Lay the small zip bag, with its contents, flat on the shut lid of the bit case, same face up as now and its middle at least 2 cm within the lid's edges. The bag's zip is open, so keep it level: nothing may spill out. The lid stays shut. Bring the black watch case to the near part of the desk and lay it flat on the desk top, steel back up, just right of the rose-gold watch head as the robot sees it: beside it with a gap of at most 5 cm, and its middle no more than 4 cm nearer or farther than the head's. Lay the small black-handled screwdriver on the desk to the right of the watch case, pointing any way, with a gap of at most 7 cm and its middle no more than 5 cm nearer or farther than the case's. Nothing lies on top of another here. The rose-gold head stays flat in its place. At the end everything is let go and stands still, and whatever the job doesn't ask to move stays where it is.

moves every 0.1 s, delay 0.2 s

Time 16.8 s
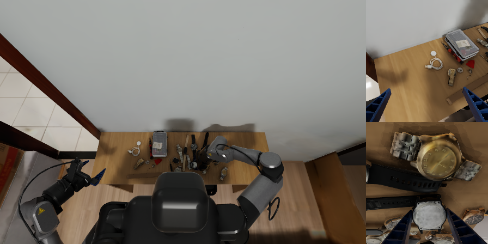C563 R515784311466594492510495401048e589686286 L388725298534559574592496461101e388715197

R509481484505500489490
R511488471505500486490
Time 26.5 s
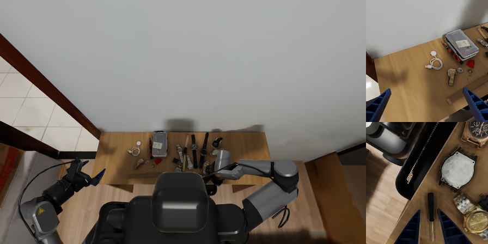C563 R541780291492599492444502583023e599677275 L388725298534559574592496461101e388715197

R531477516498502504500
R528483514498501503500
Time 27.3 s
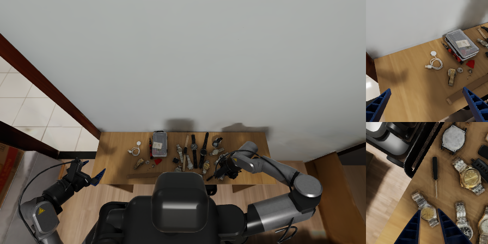C563 R557767297482598488444500583023e606666260 L388725298534559574592496461101e388715197

hold
hold
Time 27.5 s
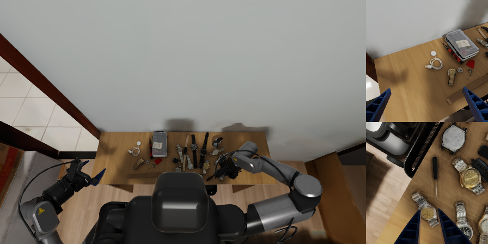C563 R557767297482598488444500583023e606667260 L388725298534559574592496461101e388715197

hold
hold
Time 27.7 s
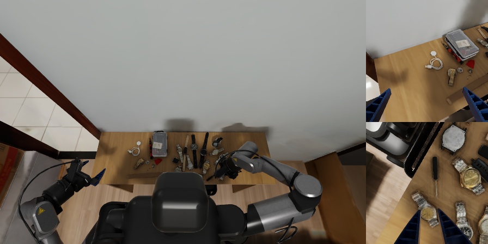C563 R557767297482598488444500583023e606667260 L388725298534559574592496461101e388715197

hold
hold
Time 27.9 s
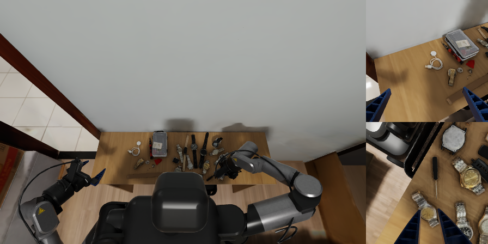C563 R557767297482598488444500583023e606667260 L388725298534559574592496461101e388715197

hold
hold
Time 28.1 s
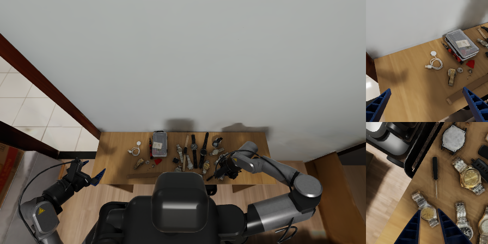C563 R557767297482598488444500583023e606667260 L388725298534559574592496461101e388715197

hold
hold
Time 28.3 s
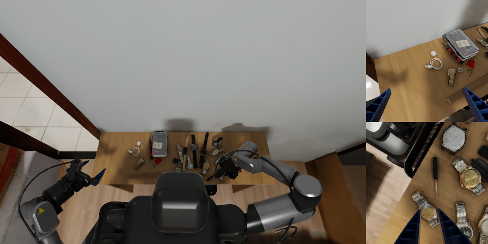C563 R557767297482598488444500583023e606667260 L388725298534559574592496461101e388715197

done
